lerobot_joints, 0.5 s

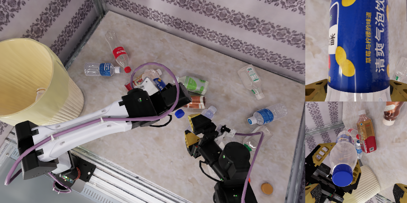R joints 29 71 42 2 -24 92, 303 -64 199, 53 74 -41, -41 -19 -89, 79. L joints -43 105 95 -52 -18 -108, 367 40 182, 55 -7 -83, 78 -31 54, 58. Camera 161 6 773, 28 13 -95, 41 -91 0
{"right_j1.pos": 29.0, "right_j2.pos": 70.8, "right_j3.pos": 42.4, "right_j4.pos": 2.1, "right_j5.pos": -23.8, "right_j6.pos": 92.1, "right_grip.pos": 85, "left_j1.pos": -43.0, "left_j2.pos": 104.5, "left_j3.pos": 94.7, "left_j4.pos": -51.7, "left_j5.pos": -17.8, "left_j6.pos": -108.0, "left_grip.pos": 62}

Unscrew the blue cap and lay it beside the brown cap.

{"right_j1.pos": 30.1, "right_j2.pos": 69.5, "right_j3.pos": 42.6, "right_j4.pos": 6.2, "right_j5.pos": -24.4, "right_j6.pos": 93.3, "right_grip.pos": 86, "left_j1.pos": -43.0, "left_j2.pos": 104.0, "left_j3.pos": 94.7, "left_j4.pos": -51.9, "left_j5.pos": -18.1, "left_j6.pos": -107.7, "left_grip.pos": 18}
